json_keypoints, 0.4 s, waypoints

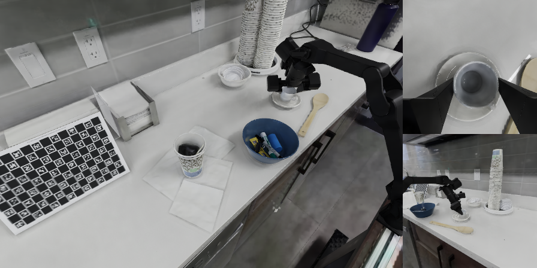R 502 -156 51, 24 -41 -88, -71 -69 13, 58. Camera 177 588 563, 52 -45 -73, -65 -76 0
{"arm": {"points": [473.2, -106.4, 156.2, 529.4, -128.7, 45.4, 473.9, -182.6, 55.6]}}

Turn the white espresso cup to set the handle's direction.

{"arm": {"points": [473.5, -107.5, 157.9, 527.5, -131.0, 47.6, 477.4, -179.9, 56.0]}}
